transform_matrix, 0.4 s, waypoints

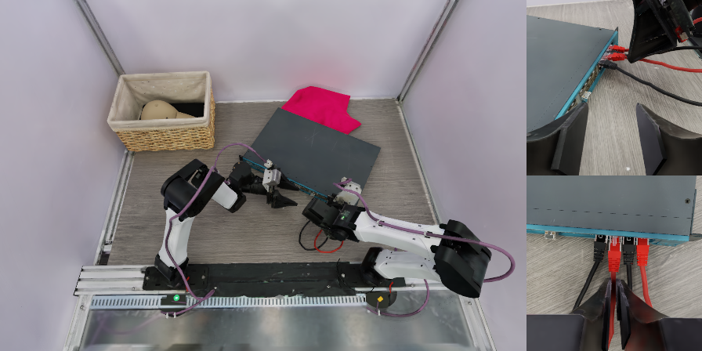R 195 -200 53, 70 -24 -67, -41 -91 -11, 4. L 247 -81 80, -16 -99 0, -99 16 0, 49. Camera -174 6 951, 50 2 -87, -1 -100 -3
right matrix: 0.578 -0.411 0.705 0.195 -0.350 -0.905 -0.241 -0.200 0.737 -0.107 -0.667 0.053; gripper: 0.004
left matrix: -0.005 -0.987 -0.160 0.247 -0.002 0.160 -0.987 -0.081 1.000 -0.005 -0.003 0.080; gripper: 0.049

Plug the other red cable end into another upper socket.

right matrix: 0.565 -0.426 0.707 0.199 -0.386 -0.893 -0.230 -0.198 0.729 -0.143 -0.669 0.055; gripper: 0.000
left matrix: -0.012 -0.987 -0.162 0.248 0.003 0.162 -0.987 -0.080 1.000 -0.012 0.001 0.080; gripper: 0.050
